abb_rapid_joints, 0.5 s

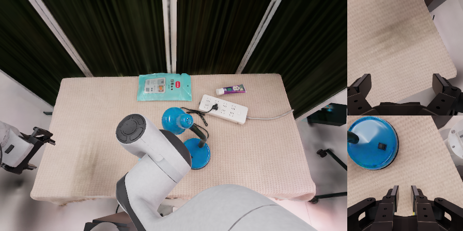R joints -1 -3 48 -144 -7 137 118, 315 56 156, 3 -14 -99, -93 35 -8, 19. L joints 20 -32 19 -161 13 130 95, 271 459 218, 0 0 -100, -93 38 0, 83. Camera 187 -4 840, 40 6 -92, 10 -99 -2
T_ROB_R: MoveAbsJ [-1.2,-2.7,48.0,-143.9,-6.9,136.9,117.9], vmax, fine, tool0;
T_ROB_R: g_MoveTo 18.5;
T_ROB_L: MoveAbsJ [19.6,-31.6,19.4,-161.3,12.9,130.2,94.9], vmax, fine, tool0;
T_ROB_L: g_MoveTo 82.7;

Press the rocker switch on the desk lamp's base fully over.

T_ROB_R: MoveAbsJ [-2.5,-5.9,46.8,-149.5,-10.4,139.6,115.0], vmax, fine, tool0;
T_ROB_R: g_MoveTo 0.0;
T_ROB_L: g_MoveTo 82.9;
